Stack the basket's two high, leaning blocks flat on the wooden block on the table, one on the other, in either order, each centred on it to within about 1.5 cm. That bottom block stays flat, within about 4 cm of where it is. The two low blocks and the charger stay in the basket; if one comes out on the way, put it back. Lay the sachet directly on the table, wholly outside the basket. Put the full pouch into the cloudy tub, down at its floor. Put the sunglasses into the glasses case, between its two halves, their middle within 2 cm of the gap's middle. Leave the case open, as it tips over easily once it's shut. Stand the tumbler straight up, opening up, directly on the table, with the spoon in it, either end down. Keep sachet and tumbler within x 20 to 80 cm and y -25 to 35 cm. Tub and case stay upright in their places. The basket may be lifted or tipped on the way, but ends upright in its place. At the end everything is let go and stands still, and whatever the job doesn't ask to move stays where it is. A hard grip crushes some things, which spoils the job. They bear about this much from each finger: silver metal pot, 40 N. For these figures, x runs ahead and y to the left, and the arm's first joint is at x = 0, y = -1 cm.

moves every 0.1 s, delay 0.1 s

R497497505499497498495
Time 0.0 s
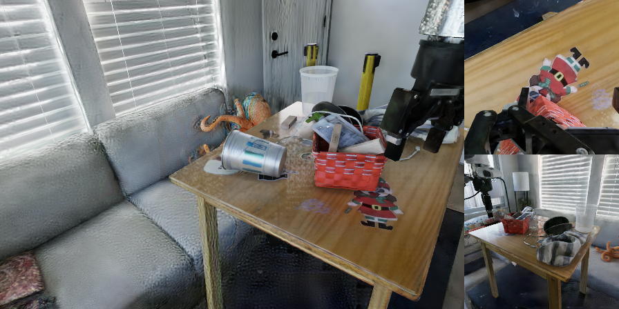C528 R566563348486599496411486457088e671480281

R494494509498494497495
R489488518497489493487
R485482526495484490490
R482479532493481488482
R479478536492480486490
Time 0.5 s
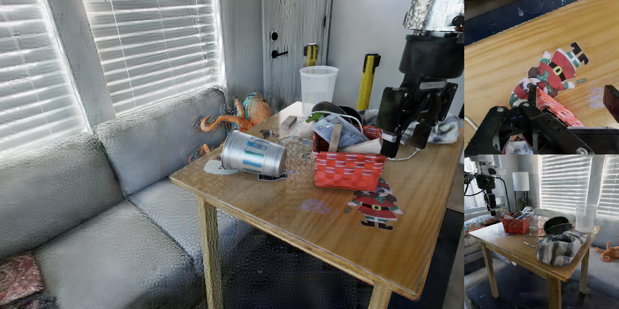C528 R563560351491599494415489448073e666476286

R478481539491479485481
R478483540491479485489
R478486540492479485480
R479488538492481486489
R484491530494485488490
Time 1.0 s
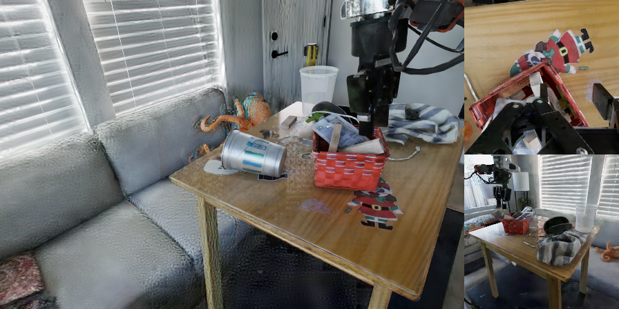C528 R556555362509599486429496429048e648467303

R486492526494487490484
R490492523495488491485
R492491521496489492488
R494491519497490493500
R495492515497492494500
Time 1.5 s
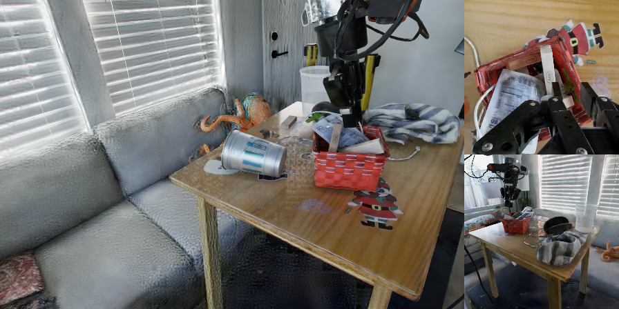C528 R551554369521596483440499420028e635466316

R496492513498493495500
R496492512498493495500
R496492512498493495500
R496493512498493495500
R497493509499495496500
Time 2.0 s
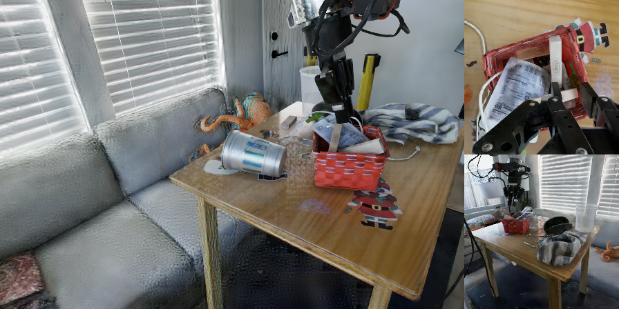C528 R549554373526595482446499416028e630466321

R499494506499496497500
R500494504500497497500
R502493503500497497500
R502493503500498498500
R502494502
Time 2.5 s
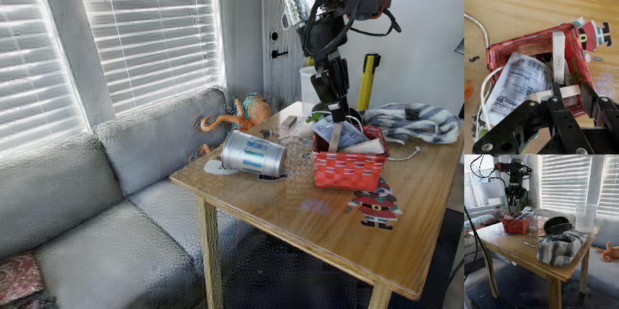C528 R548553374528594482448499414028e627467323

R501495502
R501497502
R501499502
hold
hold
